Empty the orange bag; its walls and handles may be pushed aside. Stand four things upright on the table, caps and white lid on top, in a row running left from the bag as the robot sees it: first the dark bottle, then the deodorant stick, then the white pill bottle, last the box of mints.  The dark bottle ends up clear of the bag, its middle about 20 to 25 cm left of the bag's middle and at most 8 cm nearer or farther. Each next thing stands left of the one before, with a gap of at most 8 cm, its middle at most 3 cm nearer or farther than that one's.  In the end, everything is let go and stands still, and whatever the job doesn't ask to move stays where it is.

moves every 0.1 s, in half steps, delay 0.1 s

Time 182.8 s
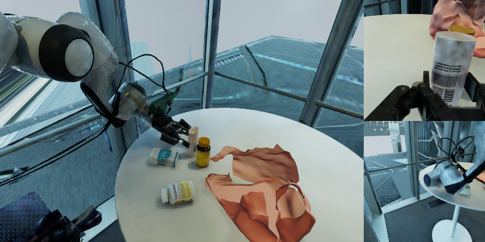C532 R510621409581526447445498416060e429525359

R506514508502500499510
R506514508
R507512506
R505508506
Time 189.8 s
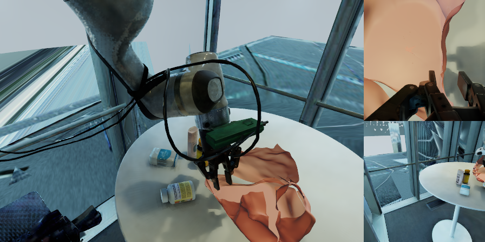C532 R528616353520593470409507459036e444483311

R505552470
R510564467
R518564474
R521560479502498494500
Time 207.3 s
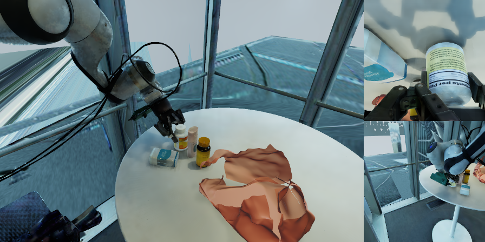C532 R499626420553576463559499581056e425509353

R491496502
R494496500
R499496498
R502496494
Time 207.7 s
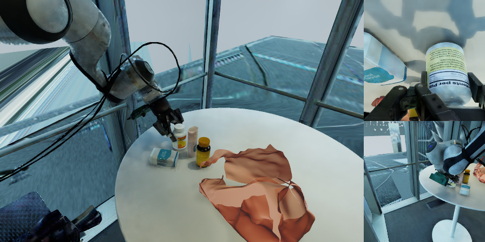C532 R498626421553577463558500582056e425509353

R502496494
R502496494
R502496494
R502496494
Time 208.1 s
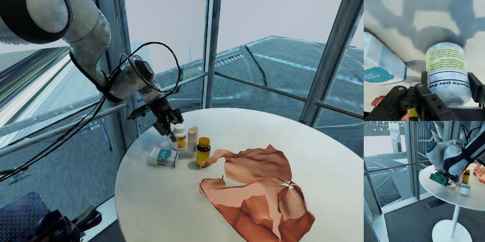C532 R498626421552577463557500582056e425509353

R502496494
R499496496
R499496496
R499496498
R499502498
R501506498
R501508498
R501510498
R501510498498500499529
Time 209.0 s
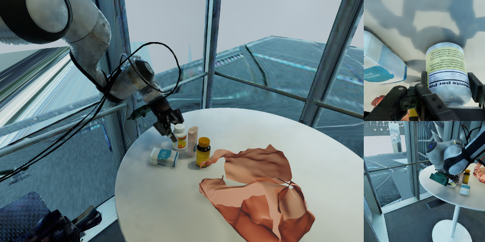C532 R498626421553577463558500582056e425509353

R501510498498500499529
R501510498498500499529
R500510500500500500521
R502508501500500500511
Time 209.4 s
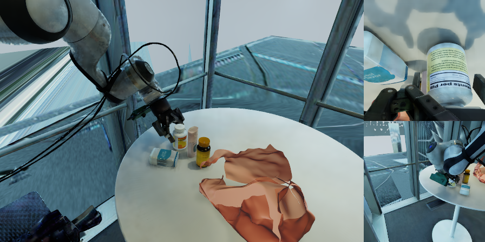C532 R498626420552577463558500582083e425509353

R501508502
R501506502
R503506503
R503504505
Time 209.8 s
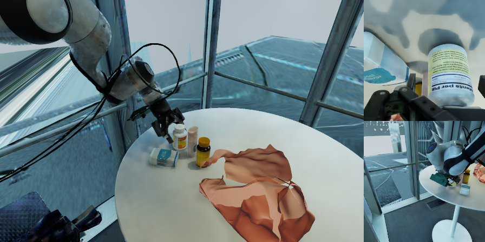C532 R498627420552576462558501582084e425509353

R503502505
R503500505
R504500507
R505500506
R490486514
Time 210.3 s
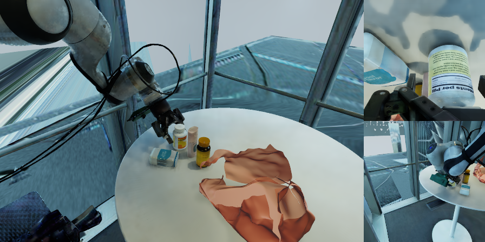C532 R498627420552577462558501582084e425509353

R477472522
R450448535
R428424543
R413412505498488501500
